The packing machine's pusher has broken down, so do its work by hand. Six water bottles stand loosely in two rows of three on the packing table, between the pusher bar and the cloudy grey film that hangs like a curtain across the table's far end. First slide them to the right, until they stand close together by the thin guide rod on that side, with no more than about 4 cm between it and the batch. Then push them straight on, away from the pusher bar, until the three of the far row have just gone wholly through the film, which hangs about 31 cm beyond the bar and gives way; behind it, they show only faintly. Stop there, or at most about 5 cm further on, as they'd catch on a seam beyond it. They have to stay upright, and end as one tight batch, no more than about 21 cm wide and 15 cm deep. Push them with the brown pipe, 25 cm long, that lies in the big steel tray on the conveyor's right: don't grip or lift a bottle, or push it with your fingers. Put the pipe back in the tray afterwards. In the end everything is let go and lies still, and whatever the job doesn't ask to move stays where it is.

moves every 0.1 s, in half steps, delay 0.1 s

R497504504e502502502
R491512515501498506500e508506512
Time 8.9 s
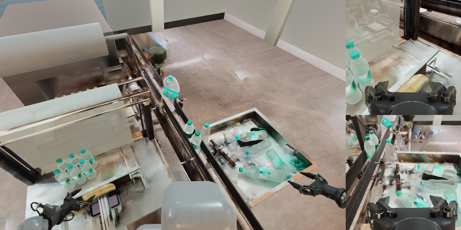C547 R642709346465560572589498545090e626692220 L386745342529559575593500464089e391712204

R479526533500494512500e518512524
R466538550499490516500e527518540
R453548566500488520500e533524551
R438556578499486524500e535528564
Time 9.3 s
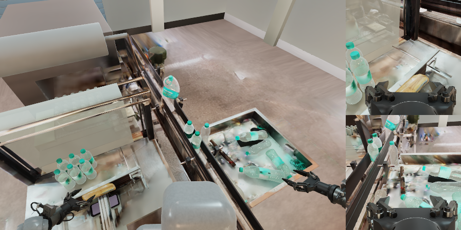C547 R636716355455555570586507550090e629695226 L386745342529559575593500464089e391712204

R427564586495484528500e538526577
R411566593493480527500e540524591
R400568599491480525500e537520603
R387570599490480522500e534512610
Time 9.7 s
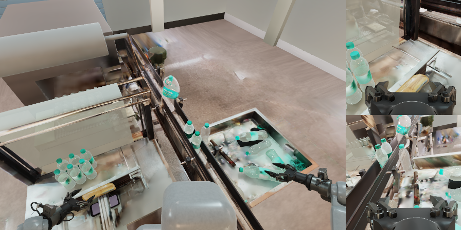C547 R620729372438548562577525558090e636699242 L386745342529559575593500464089e391712204

R380570595486478520500e528502617
R379572589483478515500e523492627
R382570583482480511500e514480627
R390570573481484504500e507468625
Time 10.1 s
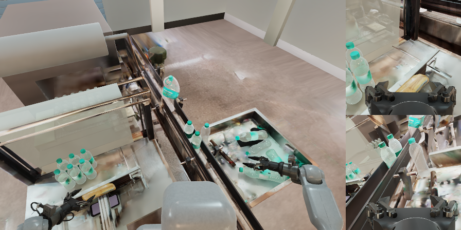C547 R597742389425545548565541564090e640698265 L386745342529559575593500464089e391712204

R404572563478486496500e497458622
R418574554478488490500e487448620
R444562550481490482500e479432612
R470548549484494477500e470422602
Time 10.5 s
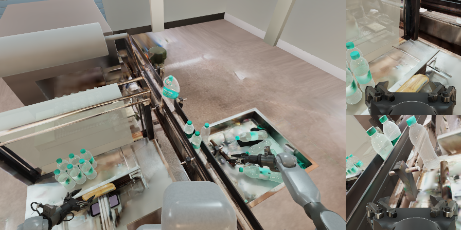C547 R581757400424555535563547562090e639689287 L386745342529559575593500464089e391712204

R495542546487498473500e464420591
R517536540488502469500e459418578
R537522540492504468500e455418565
R552508538494506468500e453420554
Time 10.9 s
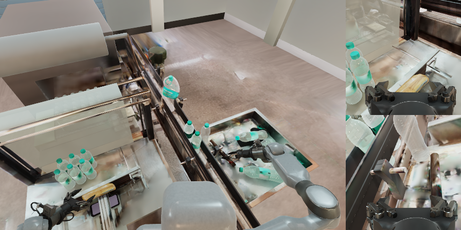C547 R583764408436571530572540557090e632674302 L386745342529559575593500464089e391712204

R564498537496508469500e453426544
R567488533499508471500e457432534
R564482528501506474500e461442525
R557480523500506478500e466452518
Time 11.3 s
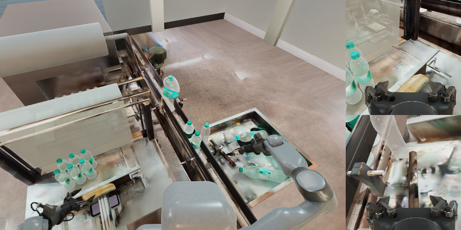C547 R596764414453582532581526552090e624661309 L386745342529559575593500464089e391712204

R543480518501506484500e475464512
R528486512502504490500e485478505
R513492505e493490503
R506498501
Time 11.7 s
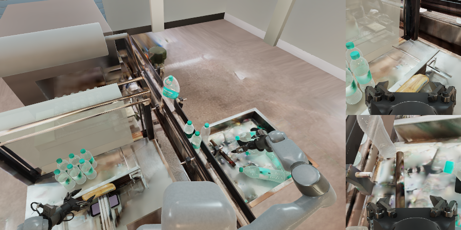C547 R602761417460585534584520550090e621656311 L386745342529559575593500464089e391712204

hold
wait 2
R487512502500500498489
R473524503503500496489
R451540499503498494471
